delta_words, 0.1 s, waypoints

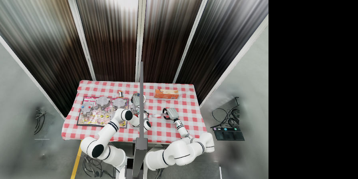R 286 1273 591, -72 68 11, -18 -35 92, 24, tips -22 100 109, -39 121 136, -35 88 77, -47 85 61, -66 89 51. L 51 1209 655, 1 98 19, -1 -19 98, 97, tips 9 74 136, 22 157 141, 29 86 94, 42 85 73, 60 88 60. Camera 1352, 2 83 56, 100 -2 0

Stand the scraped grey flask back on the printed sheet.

R right 3 down 4 tipaway 1 ccw 1 tipleft 1 close 24t500499501 L right 8 near 1 tipaway 0 open 6t500501500i500500500
